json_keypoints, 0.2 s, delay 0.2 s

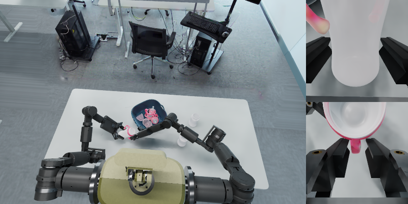R 352 125 100, -1 66 -75, 67 -55 -50, 23. L 382 206 68, -12 -63 -76, -99 7 10, 63. Camera -80 -42 1289, 53 3 -85, 7 -100 1
{"right": {"points": [353.4, 45.0, 190.1, 337.7, 136.5, 111.1, 366.5, 112.9, 89.8]}, "left": {"points": [396.5, 281.9, 159.4, 340.8, 208.9, 71.7, 423.2, 203.0, 63.6]}}

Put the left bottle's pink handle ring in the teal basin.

{"right": {"points": [352.9, 42.6, 194.3, 344.9, 127.6, 109.5, 358.3, 116.6, 99.6]}, "left": {"points": [396.5, 282.0, 159.4, 361.1, 207.5, 69.7, 403.2, 204.5, 65.5]}}
